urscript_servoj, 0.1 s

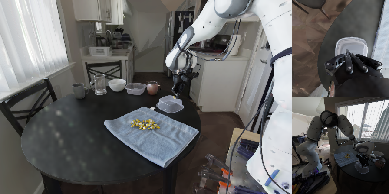R joints -25 32 -10 -110 6 141 -24, 510 -356 78, -3 -2 -100, 24 97 -3, 1. Camera 150 561 496, 52 -76 -40, -82 -57 1
servoj([-0.4295, 0.5600, -0.1799, -1.9249, 0.1122, 2.4542, -0.4130])
rq_move(253)

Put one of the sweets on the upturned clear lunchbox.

servoj([-0.4569, 0.5630, -0.1537, -1.9193, 0.1472, 2.4596, -0.4614])
rq_move(255)
